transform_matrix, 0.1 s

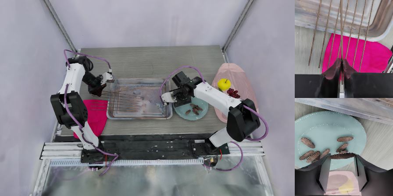R 281 -180 96, 22 12 -97, 93 26 24, 45. L 320 296 132, -5 -42 -91, -97 -19 14, 2. Camera -154 37 941, 47 -1 -88, -5 -100 -1
right matrix: -0.281 0.935 0.218 0.281 0.958 0.260 0.124 -0.180 0.059 0.243 -0.968 0.096; gripper: 0.045
left matrix: 0.235 -0.971 -0.048 0.320 -0.889 -0.194 -0.415 0.296 0.394 0.140 -0.908 0.132; gripper: 0.002

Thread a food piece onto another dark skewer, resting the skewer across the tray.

right matrix: -0.392 0.851 0.351 0.302 0.917 0.328 0.227 -0.157 0.078 0.411 -0.908 0.132; gripper: 0.043
left matrix: 0.367 -0.930 0.005 0.287 -0.815 -0.324 -0.481 0.264 0.449 0.172 -0.877 0.145; gripper: 0.000
